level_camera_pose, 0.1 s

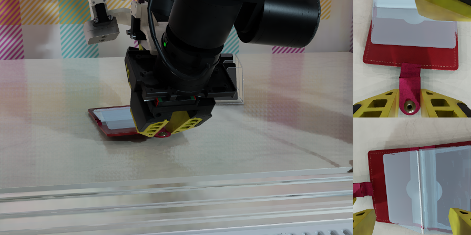R -39 151 615, -18 89 -42, -28 36 89, 70. L -17 169 511, -26 82 50, 91 4 40, 19. Camera 197, 0 30 95, 100 0 0
R490538404482589458472536589070 L496542378474582550591504540019

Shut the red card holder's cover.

R487538406477590462469530590070 L498542376477584549592502539000
